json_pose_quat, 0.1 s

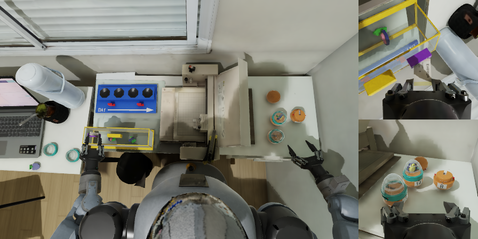R 249 -479 56, 83 23 -51, 26 -96 0, 82. L 270 413 159, 91 20 -36, 2 85 53, 37. Camera 145 9 1002, 22 5 -97, 1 -100 -5
{"right": {"position": [0.249, -0.479, 0.056], "rotation": [0.067, -0.860, -0.115, -0.492], "gripper": 0.082}, "left": {"position": [0.270, 0.413, 0.159], "rotation": [0.520, 0.159, 0.808, 0.226], "gripper": 0.037}}

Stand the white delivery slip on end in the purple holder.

{"right": {"gripper": 0.081}, "left": {"position": [0.271, 0.415, 0.159], "rotation": [0.522, 0.148, 0.814, 0.209], "gripper": 0.035}}
